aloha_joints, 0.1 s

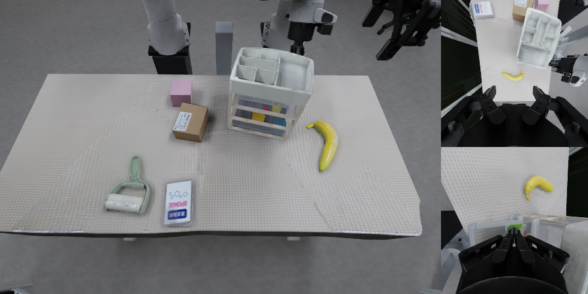R joints 24 20 43 -130 -66 135 -5, 284 217 110, 48 -5 -88, 85 -22 48, 1. L joints -1 -14 2 -119 0 105 47, 485 258 395, 0 0 -100, -100 3 0, 85. Camera 841 -27 659, -45 0 -89, 0 100 0
[-0.014, -0.243, 0.027, -2.076, 0.004, 1.838, 0.824, 1.00, 0.415, 0.358, 0.748, -2.275, -1.156, 2.349, -0.091, 0.02]

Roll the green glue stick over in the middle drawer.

[-0.014, -0.243, 0.027, -2.076, 0.004, 1.838, 0.824, 1.00, 0.410, 0.353, 0.752, -2.274, -1.145, 2.348, -0.105, 0.00]
